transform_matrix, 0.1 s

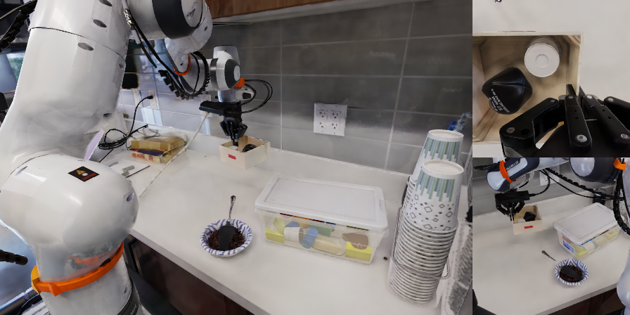R 627 261 191, 2 -1 -100, 10 100 -1, 5. Camera -51 -382 540, 67 63 -40, 66 -75 -7
matrix: -0.995 0.099 0.018 0.627 0.099 0.995 -0.008 0.261 -0.019 -0.006 -1.000 0.191; gripper: 0.005

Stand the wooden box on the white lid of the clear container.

matrix: -1.000 0.019 0.000 0.609 0.019 1.000 -0.002 0.215 0.000 -0.002 -1.000 0.206; gripper: 0.000
